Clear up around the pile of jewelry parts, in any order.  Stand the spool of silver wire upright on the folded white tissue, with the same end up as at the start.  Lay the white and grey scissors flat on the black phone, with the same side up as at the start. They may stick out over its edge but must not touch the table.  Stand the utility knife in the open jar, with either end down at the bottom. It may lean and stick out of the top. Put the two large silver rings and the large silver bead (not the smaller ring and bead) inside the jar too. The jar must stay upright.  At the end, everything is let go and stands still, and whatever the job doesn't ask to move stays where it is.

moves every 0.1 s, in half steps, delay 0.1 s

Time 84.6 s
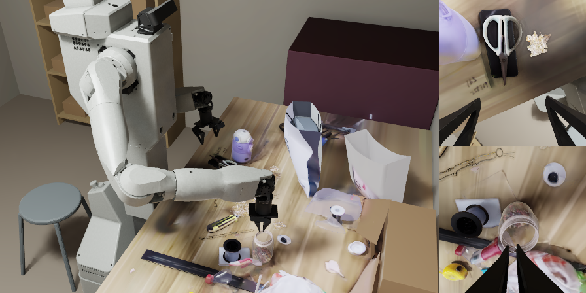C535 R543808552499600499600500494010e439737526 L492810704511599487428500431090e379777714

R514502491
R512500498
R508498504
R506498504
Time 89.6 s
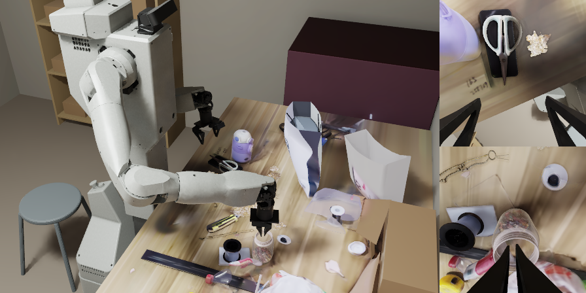C535 R544812554500600502599500490009e440739528 L492810704511599487428500431090e379777714

R448470527522528496500
R432496537524530496540
R424512542522528496540
R427516541521526494540
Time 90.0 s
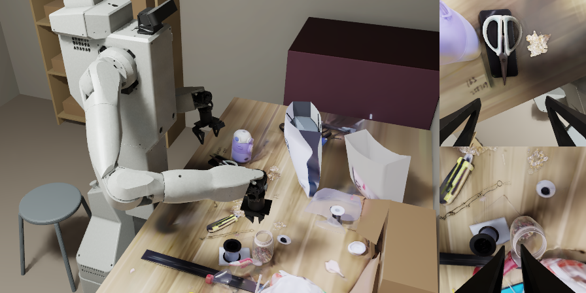C535 R537804561507598518596499471031e429739523 L492810704511599487428500431090e379777714

R431516539521526494521
R433520539519526493509
R430528542519524493500e408530505
R427534545519524493500e404532511
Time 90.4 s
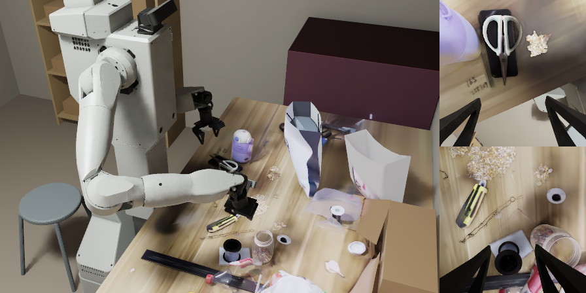C535 R526806569517594529589498454061e414743522 L492810704511599487428500431090e379777714

R428538549522528490500e397532515
R421544554523532487500e387530517
R415550554523534487500e378528522
R410558558524536485500e370528527
